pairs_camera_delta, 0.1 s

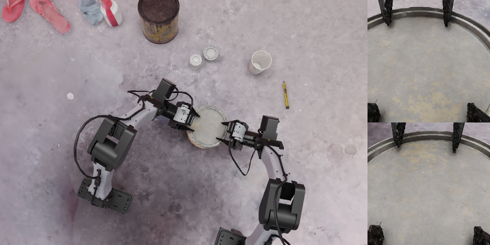R 150 35 1085, -85 -23 48, 33 -94 13, 61. L 41 1 1090, 83 39 39, -38 92 -12, 60. Camera 1291, -1 -13 -99

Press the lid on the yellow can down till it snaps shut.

R: position x=+5 y=+10 z=+9 rotation rx=-4.2 ry=+4.3 rz=+1.3 grip=-1 | L: position x=-13 y=+0 z=+10 rotation rx=-0.2 ry=-6.0 rz=-1.8 grip=-1
